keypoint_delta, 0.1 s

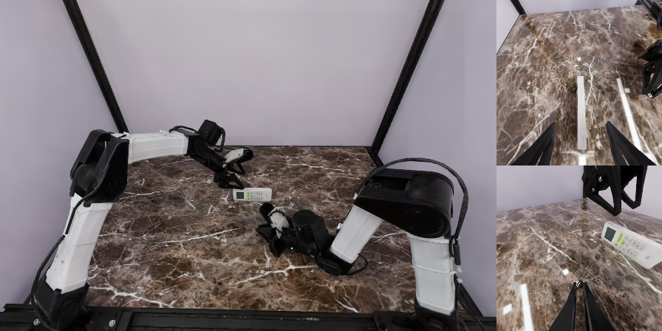R 30 616 428, -75 36 56, 59 0 80, 9. L -30 556 588, 74 67 -2, -4 2 -100, 67. Camera 657, -1 64 77, 100 1 0

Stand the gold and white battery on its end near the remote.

R500498501504498507493498493 L500500500500500495500500504
